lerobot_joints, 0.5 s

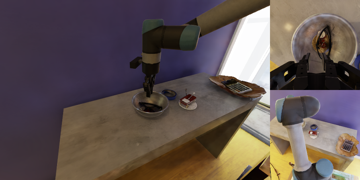R joints -147 -55 85 -120 -90 -6, 500 481 143, -1 0 -100, 63 -78 0, 26. Camera 120 759 452, 75 -39 -54, -47 -88 -2
{"j1.pos": -147.3, "j2.pos": -54.9, "j3.pos": 85.1, "j4.pos": -119.6, "j5.pos": -89.9, "j6.pos": -6.2, "grip.pos": 30}

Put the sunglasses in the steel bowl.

{"j1.pos": -147.3, "j2.pos": -56.3, "j3.pos": 83.7, "j4.pos": -117.1, "j5.pos": -89.9, "j6.pos": -6.3, "grip.pos": 30}
